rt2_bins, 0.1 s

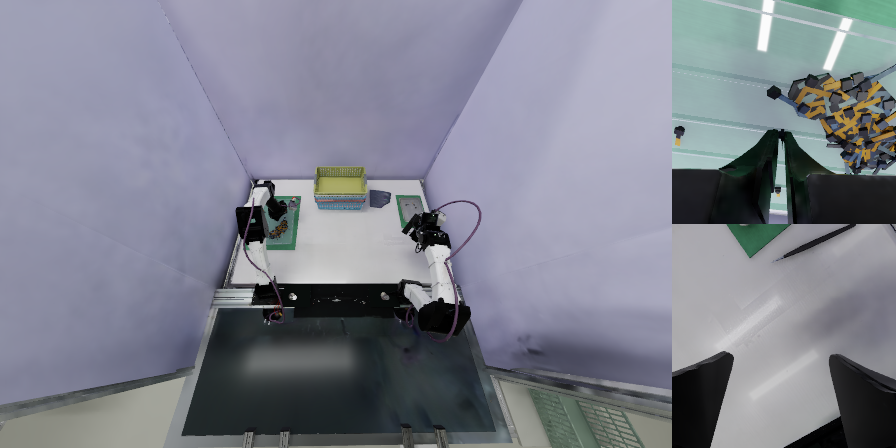R 239 -364 171, 57 -30 -77, -59 -79 -13, 85. L 433 347 28, 3 -23 -97, -97 -25 3, 4. Camera -169 17 954, 52 -1 -85, -1 -100 1

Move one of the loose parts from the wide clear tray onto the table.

0 128 128 128 128 128 128 0 128 128 128 128 128 128 251
